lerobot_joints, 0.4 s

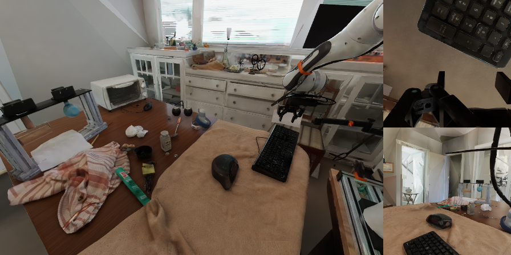R joints -44 31 -12 -112 12 143 5, 344 -511 62, 2 1 -100, 94 34 2, 67. Camera 396 524 544, 45 -72 -53, -85 -53 0
{"j1.pos": -44.3, "j2.pos": 31.2, "j3.pos": -12.5, "j4.pos": -112.2, "j5.pos": 12.0, "j6.pos": 143.2, "j7.pos": 5.2, "grip.pos": 76}

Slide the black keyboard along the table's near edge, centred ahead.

{"j1.pos": -42.5, "j2.pos": 35.0, "j3.pos": -16.7, "j4.pos": -109.6, "j5.pos": 15.5, "j6.pos": 143.2, "j7.pos": 22.3, "grip.pos": 77}
